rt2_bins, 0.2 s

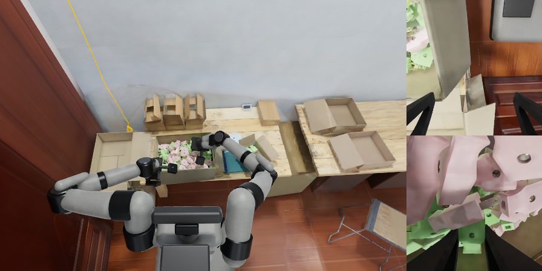R 509 -4 67, 29 42 -86, -7 91 41, 28. L 305 176 141, 0 0 -100, -100 0 0, 89. Camera -163 -34 1239, 54 -2 -84, -2 -100 1

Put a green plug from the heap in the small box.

0 126 123 148 115 138 128 244 128 128 128 128 128 128 2
